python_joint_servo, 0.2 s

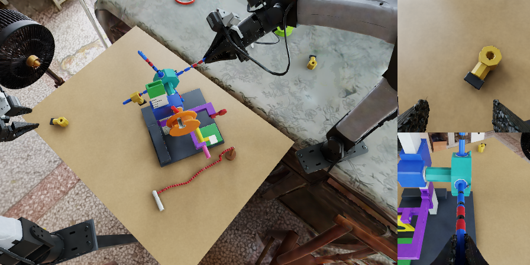R joints 22 94 68 -31 -57 -53, 297 -126 196, -4 89 -46, 100 4 0, 8. L joints 19 112 72 -49 43 95, 367 401 60, 23 -65 -72, -97 -24 -8, 54. Camera -83 15 709, 36 -10 -93, -32 -95 -2
right.servo_j([0.379, 1.644, 1.194, -0.545, -1.001, -0.918])
right.gripper.move(0.008)
left.servo_j([0.326, 1.953, 1.263, -0.856, 0.756, 1.667])
left.gripper.move(0.054)

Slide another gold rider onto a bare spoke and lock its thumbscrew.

right.servo_j([0.381, 1.677, 1.132, -0.513, -0.972, -0.946])
right.gripper.move(0.005)
left.servo_j([0.310, 1.968, 1.225, -0.871, 0.781, 1.645])
